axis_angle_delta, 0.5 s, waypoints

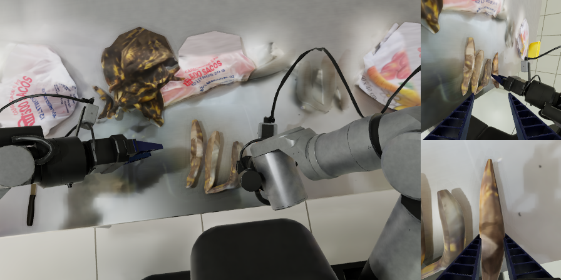R 283 -121 22, 23 -5 -97, -21 -98 0, 33. L 332 125 166, 19 -80 -57, 5 -57 82, 56. Camera 142 23 934, 25 -3 -97, -12 -99 0

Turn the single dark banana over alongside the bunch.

right position: 0.0 0.1 -0.5; rotation: 0.96 -0.19 -0.21 0.6; gripper: 2.9
left position: -0.1 -0.1 0.0; rotation: -0.86 0.07 0.50 0.9
